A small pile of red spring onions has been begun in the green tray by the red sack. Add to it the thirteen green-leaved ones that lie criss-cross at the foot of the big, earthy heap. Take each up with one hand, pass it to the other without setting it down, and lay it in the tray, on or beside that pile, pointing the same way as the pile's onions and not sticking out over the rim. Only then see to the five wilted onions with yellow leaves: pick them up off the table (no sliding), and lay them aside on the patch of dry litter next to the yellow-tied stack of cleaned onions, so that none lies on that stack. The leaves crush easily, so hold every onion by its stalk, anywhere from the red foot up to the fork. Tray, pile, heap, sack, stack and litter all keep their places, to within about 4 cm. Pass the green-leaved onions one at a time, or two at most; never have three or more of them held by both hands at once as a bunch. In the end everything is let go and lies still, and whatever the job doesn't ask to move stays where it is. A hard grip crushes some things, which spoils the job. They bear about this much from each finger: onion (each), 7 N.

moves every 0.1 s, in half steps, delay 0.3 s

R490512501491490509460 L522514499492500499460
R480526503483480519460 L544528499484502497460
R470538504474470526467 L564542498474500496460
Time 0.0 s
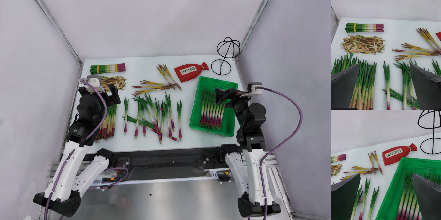C563 R570662362480501598593532518087 L434660362494521598600498506087

R462544503470464532494 L570544497470498494485
R450544499468458534500 L565536494472492494490
R446540496468456536500 L561532492472490492500
R444540492468456534500 L561534492472490492500
R448538493466456534500 L561532492473490490500
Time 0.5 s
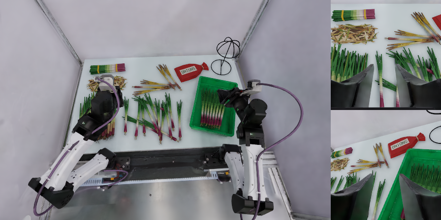C563 R568667364471510595588543522044 L446669363499535593600500501036

R449538491466456532500 L565534490474490492500
R453536491464458530500 L567536490472492492500
R453532489464458528500 L569538491472492494500
R455524487466460526500 L567536492472492494500
R457514489466460524500 L571536491470494494500
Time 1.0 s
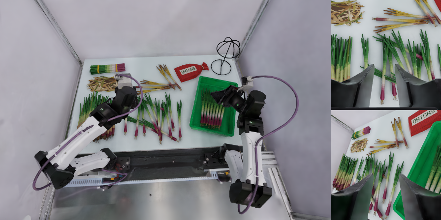C563 R561677366448523582572563528043 L461679363499554584600499501036

R459508489468462524500 L573536489470496494500
R457504489471460520500 L577538487468498494500
R459510487469460518500 L577540483468500494500
R455514485469458516500 L579542483466500494500
R457514487467458516500 L579542481466500494500
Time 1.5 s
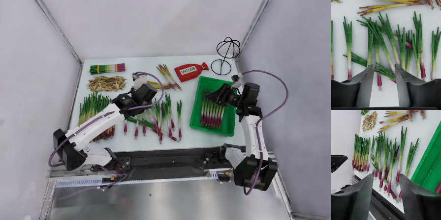C563 R555687367429534562556580519043 L475689364498569572600500503036

R459516485467458514500 L579540483466500496500
R459514485465458514500 L579540481466502496500
R461514483465458512500 L580540479466502498500
R461512479463460512500 L578542477464502500500
R471500478475470510500 L578542477464502500500
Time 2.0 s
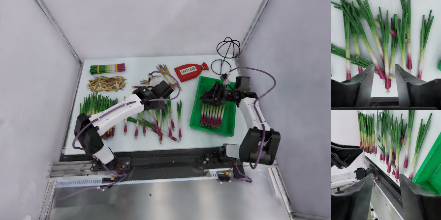C563 R548695368416541536547588508043 L491699364499582557600499502036

R482486477485480511500 L578542475464502502500
R489474477497490512500 L574544475462504501500
R491468485501492512500 L572542473462504503500
R491468491503494510500 L546528471472502502500
R491468491503496510500 L534530470472502504500
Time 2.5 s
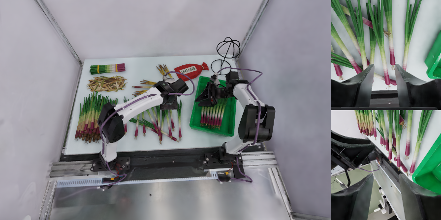C563 R544702368412545513545589498043 L507709364501592539600499500036

R492472495503496508500 L524528468474502504500
R494480496502498506500 L530526476476502504500
R496486496 L520522477482502505500
R498492498 L508524474484502505500
R500496498 L502516476488500503500
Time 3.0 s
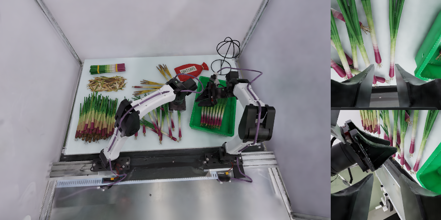C563 R543699367410542511542591499043 L518717363501597525600499499035

L505514480492500501500
L505518482494500504500
L505522484494500504500
L505524484494500504500
L507522484494500502500
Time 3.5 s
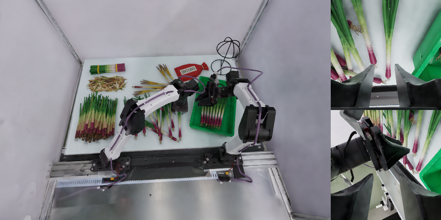C563 R543697366409541510541591500043 L520722362501598518600500498035

L505522484494500502500
L503518484494500504500
L501516484496500504500
L501512484
L501506486
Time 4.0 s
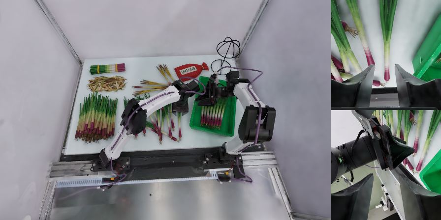C563 R543697366409541511541591500043 L521724362501599517600500498036

L499504486
L497504486
L497504486
L497504488
L495502492
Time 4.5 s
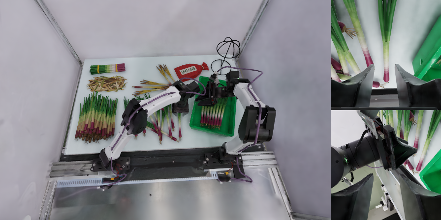C563 R543697366409541511541591500043 L521726362501599516600500498036

L494502496
L494500498
L496500500
hold
hold
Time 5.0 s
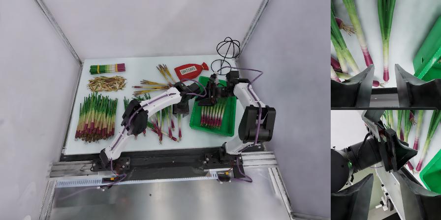C563 R543697366409541511541591500043 L521726360500599516600501498036

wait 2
L504512496
L507526490
L507524492
L508516495
L514502501502500494500
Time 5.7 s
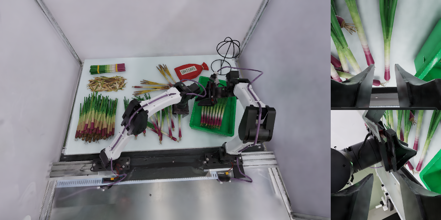C563 R543697366409541511541591500043 L521727359499599515600502498035

L514500503502500494500
L510500501
L510500501
L508500501
L506498500
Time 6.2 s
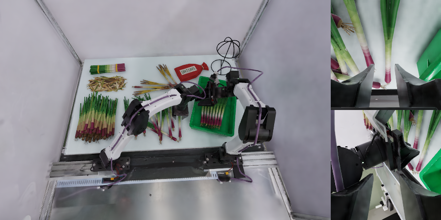C563 R543697366409541511541591500043 L521730358498599514600503498035

L504498500
hold
hold
hold
hold
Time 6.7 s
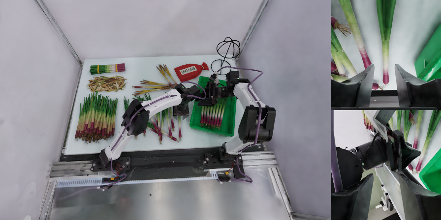C563 R543697366409541511541591500043 L522730359499599514600501498035

R526488502 L500510496
R550478503 L502520494502500502500
R548476501 L502522494
R552474501 L504522498
R543478489496494502500 L504526504
R541476489494494504500 L500528506
R541478491496496504500 L499526508
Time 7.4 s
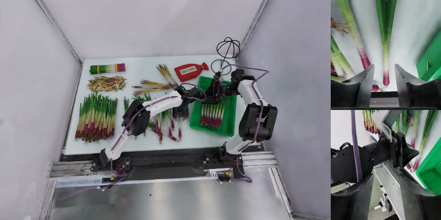C563 R549695368410541513542591502043 L522732357499599514600502497035

R527486488496496504500 L501518508
R513490487496494504500 L501520508
R503492490496496504500 L499522508
R502494494496496502500 L498522506
R502494498 L498520506
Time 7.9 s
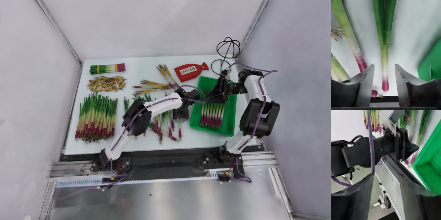C563 R556692368410541512542591503043 L522736357499599514600501497035

R502494498 L498518506
R502496498 L498520506
L496522504
L496522504
L496524506
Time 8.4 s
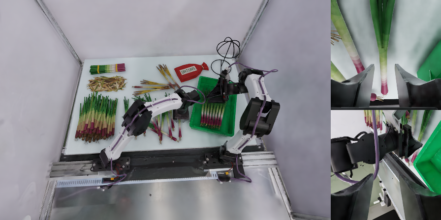C563 R556691367409541510541591503043 L523738357500599515600500498035

L496524504
L496524504
L496520504
L496516504
L496514506
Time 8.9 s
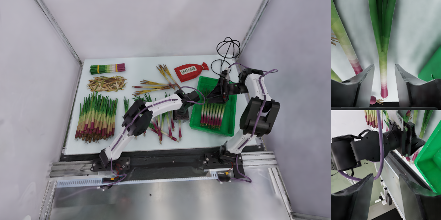C563 R556691367409541510541591502043 L523740357500599515600500498035

L496512504
L496512504
L496512504
L496510504
L496508504
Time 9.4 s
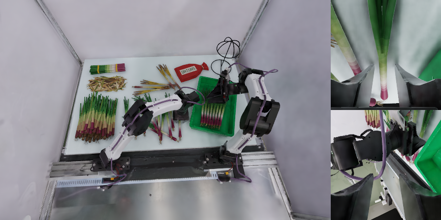C563 R556691367409541510541591502043 L523741357500599515600500498035

L496504504
L496498504
L496500504502500502476
L496500504500500502476
L494500504500500504483
L492500501
L492500501
L492500501
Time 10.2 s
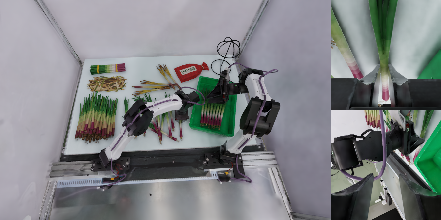C563 R556691367409541510541591502043 L523741357501599515600500498013

L494490502
L496480502
L496458498
L496438494
L500420494503500488500
L502410494503500478500
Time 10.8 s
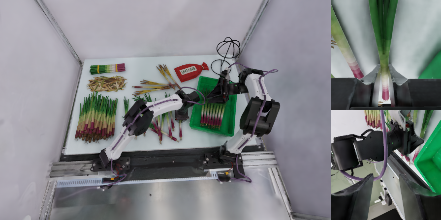C563 R556691367409541510541591502043 L522741357499599514600502498013

L504406496505498462500
L508398503506498446500
R476512498 L515400513506498432500
R454522499 L520408529507496424500
R428534495 L523416542509496422500
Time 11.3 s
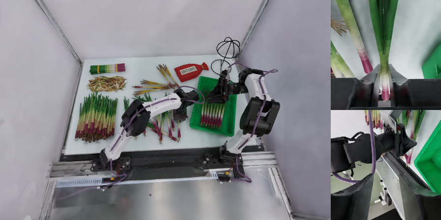C563 R556691367409541510541591502043 L520735354500599513600500498013

R411536488 L527422544509500422500
R406530492 L529424546511502421500
R410528500508504503500 L529422548513504419500
R411530508508506503500 L527420550517504419500
R413534510506506500500 L527414550520506417500
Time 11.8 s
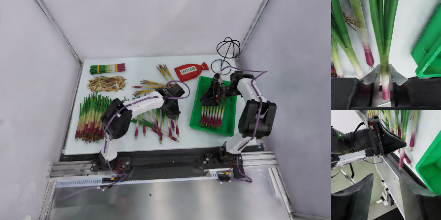C563 R546697365409542507542591499043 L516727357530595514595469506013

R415532512508508501500 L529410550521506419500
R421526513510508501500 L529408548521506421500
R437516512510508503500 L529408540521506431500
R461502513512508503500 L525406540521506431500
R481494513512506503500 L519402539521506427500
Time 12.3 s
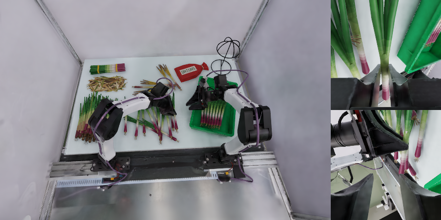C563 R530705364409542506542591497043 L514725364559579516579440509013

R493494508510504501500 L518406533520506439500
R496496500508502501500 L512408533519506449500
R496496496508500501500 L514410529521508461500
R496496496508500501500 L511420523518508467500
R498496494506500500500 L503430522516508473500
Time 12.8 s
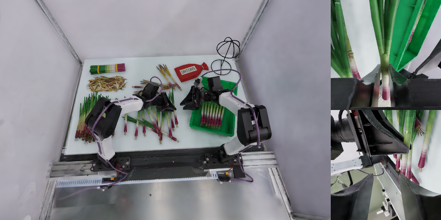C563 R524707365409541509541591498043 L514722370577560521559420510013

R498496494 L501436522514506477500
R498498496 L501438522514508477500
L502438524513508479500
L505440522515508479500
L507442518515508481500
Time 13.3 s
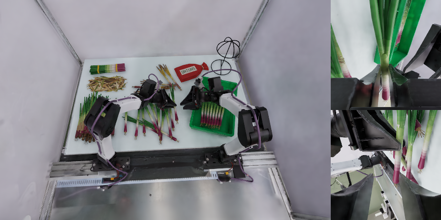C563 R524706365409541511541591500043 L514717374582552522552415508013

L509448513515508483500
L509452511513506483500
L509452511513506485500
L509452511513506485500
L507456511513506487500
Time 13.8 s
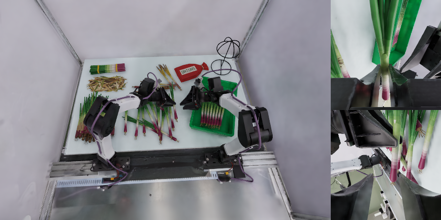C563 R524706365409541511541591501043 L513716375584550522550414508013

L505462510511504489500
L504472506509502493500
L502484502506502496500
L500490498
L500492498
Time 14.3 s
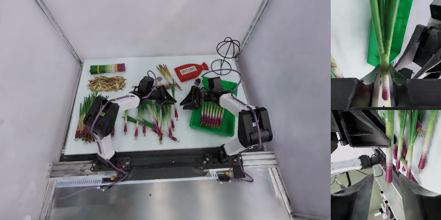C563 R524706365409541511541591501043 L514711377587544522545411503013

L498494498
L498494500
L498494500
L498498498
hold
L498504500
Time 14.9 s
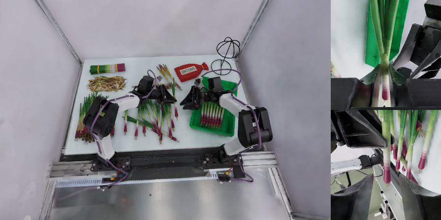C563 R524706365409541511541591501043 L515710377588543522543410502013

L498506500
L500506498
L498506500
L498506500
L500506500
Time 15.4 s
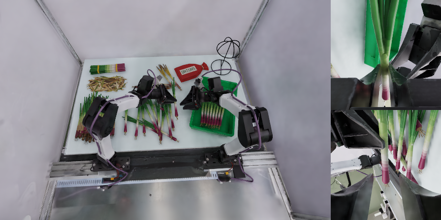C563 R524706365409541511541591501043 L515709377588542522543410501013

L500504500
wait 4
R484506501500498500500
R470512502502498500500
R470512504
R469510510506500500500
R475504516508504503500
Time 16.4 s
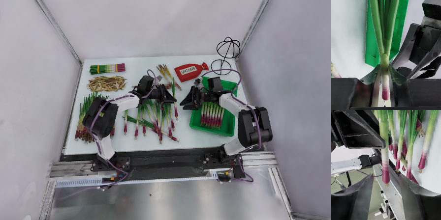C563 R523707365409541510541591500043 L514709377588543522544410501013

R475502518510504503500
R475504514510502503500
R477502517510502503500
R481502517510504503500
R481502515510504503500
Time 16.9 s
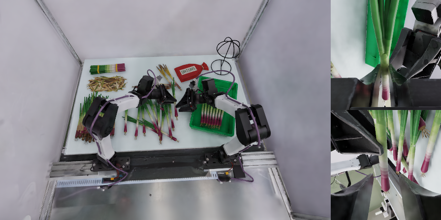C563 R517710363409542507542591499043 L514710377587543522544410501013

R481500515508504503500
R485498515508502503500
R491494517508502503500
R495492516510502503500
R497490516510502503500
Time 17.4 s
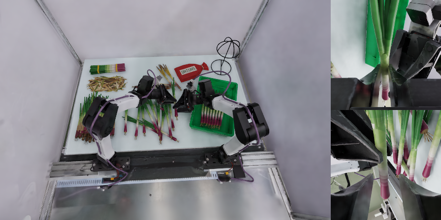C563 R514712363409542507542591499043 L514710377587543522544410501013

R497490516510502503500
R497490516510502503500
R497490514508502503500
R497492512506502500500
R499494508
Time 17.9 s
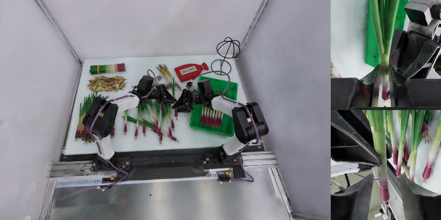C563 R513712364409541508542591500043 L514710377587543522544410501013

R500496506
R500494504
R500494504
R500494502
R500494502
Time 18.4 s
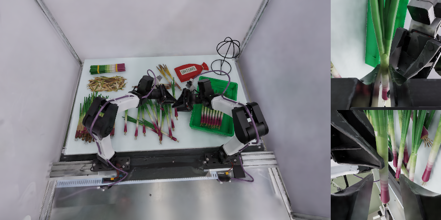C563 R513712365409541510541591501043 L514709377588543522544410501013

R500494502
R500494502
R500496502
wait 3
R500500498500500500468
R500500498500500500468
R500500498500500500478
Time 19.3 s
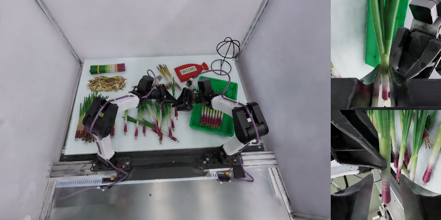C563 R513711365409541510541591502043 L514709377588543522544410501013

hold
hold
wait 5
L500502500498500500521
L500502500500500500521
L500502500500500500516
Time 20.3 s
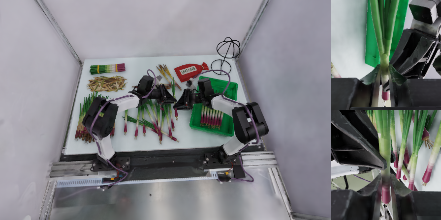C563 R513711365409541510541591502013 L514709377588543522544410501013

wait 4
L476494496
L454486495
R526500498500500498500 L455494489497498516500
R550500497500502494500 L461502479496500532500
R575504493499504480500 L480508471495502544500
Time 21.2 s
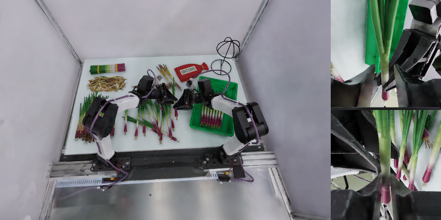C563 R513711365409541510541591502013 L514709377587543523544410501033

R589506492498508466500 L492510473499502552500
R591508486497508454500 L498518472498502556500
R591506488497508448500 L494528470496500560500
R597510488494508443500 L490538471492498564500
R601516487490510441500 L484548475490496565500
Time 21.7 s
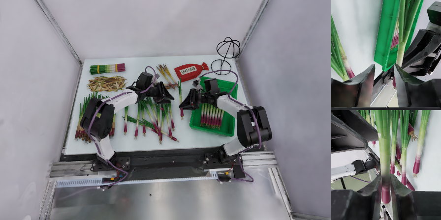C563 R523711366414549515549587500013 L510710378578558524558419504033

R603518483488510439500 L480560475488496567500
R605518481486510439500 L476564470485496569500
R607514481486510439500 L472558470485496569500
R607510483486510439500 L472552470487496569500
R609510483486510439500 L468548470487496569500
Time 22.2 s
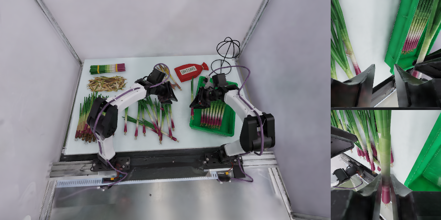C563 R539710366434572521573568494013 L513712376557579524580440505033

R609508483484510439500 L464548470487496569500
R607518483482510441500 L460546469485496569500
R605526483480510441500 L456546467485494571500
R593550484478510440500 L452556465486494561500
R581570485474512440500 L449568461489494551500
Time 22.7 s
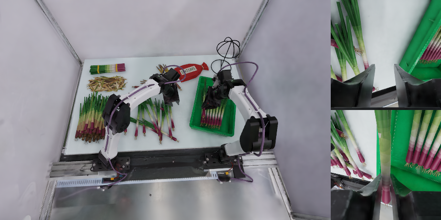C563 R556711365463591521590540484013 L515718375529594521595469507033

R561580490479508453500 L449554461490496537500
R543582489482506465500 L458534471492496528500
R527578488485504477500 L465520478495496520500
R516560495491504483500 L471518478495496518500
R512552501493504489500 L473518478495498516500
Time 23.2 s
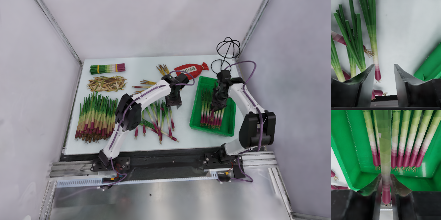C563 R569718364492599515597511476013 L513726373505598517599493508033

R508546499495504492500 L473518478493498516500
R506544496492502493500 L477516478493500514500
R507544492492502493500 L483510485495500510500
R506538494492502493500 L491506491498500506500
R507538492492502493500 L494504496
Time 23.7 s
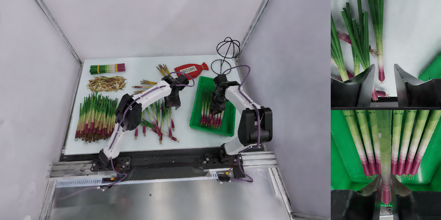C563 R571725364498599514597505475013 L511728372501599517600498510033

R507536492492502493500
R507536490490502495500
R507536488490502495500
R505532488490502495500
R505528488490502495500
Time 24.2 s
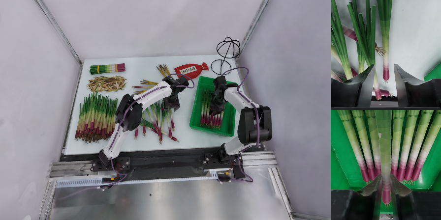C563 R571729364498599515597505475013 L509729370497599515600502510033

R505524488490502495500
R505522488490502495500
R507522486488502495500
R507522486488502495500
R505520486490500495500
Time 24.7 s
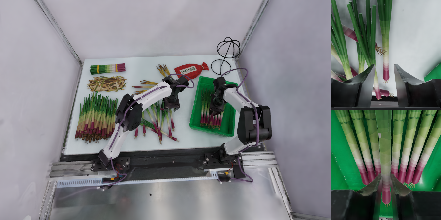C563 R571730365498599515597506475013 L509729370497599515600502510033

R505512488492500495500
R503504492
R502498498
hold
hold
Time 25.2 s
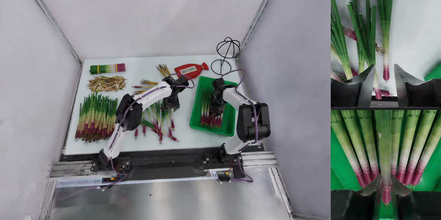C563 R571733363500599511597503474013 L509729370497599515600502510033

R500498498500500500507 L503502488500500500491
R500498498500500500507 L504506476500500500491
R500484498500500500506 L507516458500500500493
R500472498 L512516447
R500450500 L514518463504498494500
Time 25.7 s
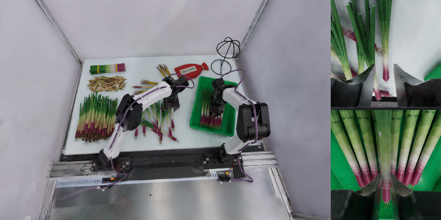C563 R572733363501599511597502474017 L509730370496599515600502510029

R497432508 L515510487509498491500
R497434512506500500500 L518498507509496489500
R497436508506500500500 L513498509507498490500
R500442502 L509492509507498492500
R500444502 L510492507504498494500
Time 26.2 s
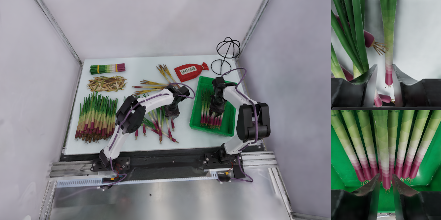C563 R572729362501600508597501474020 L509738362494599512599505509025

R500446504508500503500 L506490504504498494500
R500452504508500503500 L506488504504498494500
R500458504508500503500 L506488504
R500464506508500503500 L506488502
R499470508508500503500 L506490504
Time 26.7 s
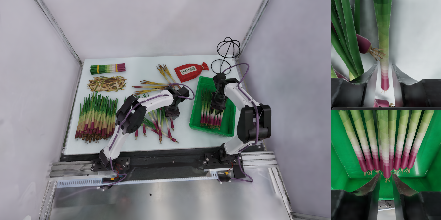C563 R572723362501600507597500474020 L509740362495599513600504509025

R499474508508500503500 L506494504
R497476510510500503500 L506496502
R497476512510500503500 L506500504
R499476512510500503500 L506502502
R499478512510500503500 L506502504
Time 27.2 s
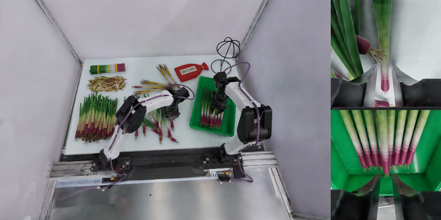C563 R572721361502600506597500474020 L509741362495599514600503509025

R497484508508500501500 L506502504
R498494502 L506502502
L506502502
L506502502
L506502504
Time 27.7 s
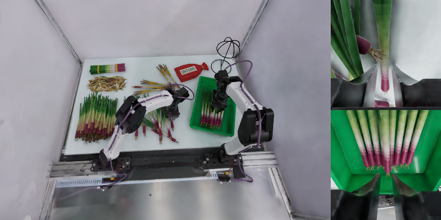C563 R572717363501599511597502474020 L509741362496599514600503509025

L506502504
L506502504
L506502502
L506502502
L506502502
L506502504
L506502504
L506502504
L506502502
L506502502
L506502504
L506502504502498498487
L506502504502498498487
L504502502502498498490
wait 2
